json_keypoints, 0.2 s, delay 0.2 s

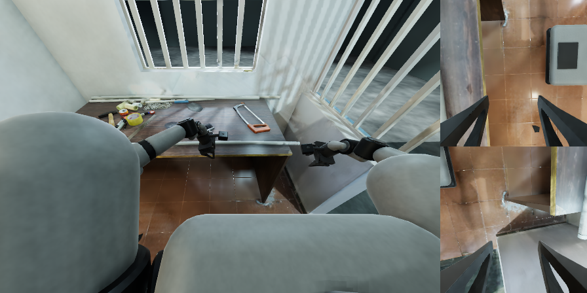R 491 -382 89, 26 19 -95, 96 -7 26, 56. L 535 95 93, 0 -35 -94, -100 2 0, 60. Base. Camera 63 58 622, 70 0 -72, 0 -100 0
{"right": {"points": [459.1, -404.3, 202.5, 454.4, -379.1, 79.3, 527.3, -384.2, 98.7]}, "left": {"points": [535.3, 137.2, 205.6, 494.8, 95.8, 93.2, 574.8, 94.6, 93.2]}, "base": [0.0, 0.0, 0.000]}

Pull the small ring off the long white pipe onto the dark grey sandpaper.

{"right": {"points": [458.9, -404.2, 202.4, 454.6, -379.0, 79.3, 527.2, -384.2, 98.8]}, "left": {"points": [535.2, 137.3, 205.5, 494.5, 95.8, 93.1, 574.7, 94.6, 93.1]}, "base": [17.7, -8.2, 0.003]}
